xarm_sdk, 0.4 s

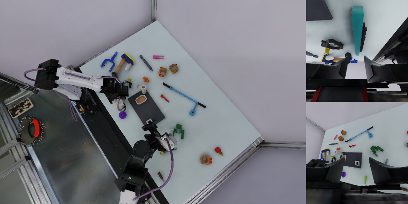R 277 -143 255, 89 21 -40, 7 -94 -35, 85. L 198 247 61, 5 23 -97, -99 10 -3, 52. Camera 217 -169 955, 15 21 -97, 81 -59 0
right.set_servo_cartesian([277.3, -142.8, 255.4, -139.0, -58.2, -32.2])
right.set_gripper_position(850)
left.set_servo_cartesian([197.8, 247.1, 61.5, -178.3, 13.8, -95.3])
left.set_gripper_position(527)

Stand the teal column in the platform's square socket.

right.set_servo_cartesian([277.4, -142.8, 255.5, -139.0, -58.2, -32.3])
left.set_servo_cartesian([195.2, 250.8, 61.2, -180.0, 14.6, -95.6])
left.set_gripper_position(522)
